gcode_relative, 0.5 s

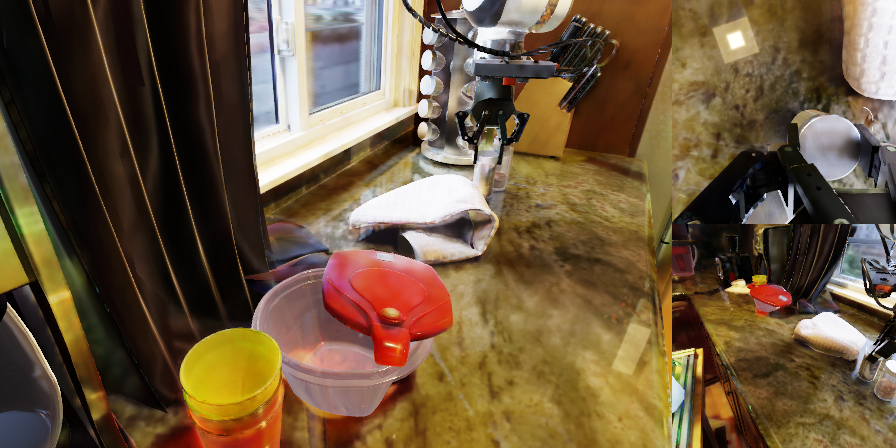R 556 -186 83, -17 24 -95, 81 59 1, 44. Camera 211 599 371, 62 -63 -47, -72 -70 -1

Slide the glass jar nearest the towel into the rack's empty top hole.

G91 G1 X-7.9 Y13.5 Z69.4 A-5.7 B-4.6 C10.2 S3.6
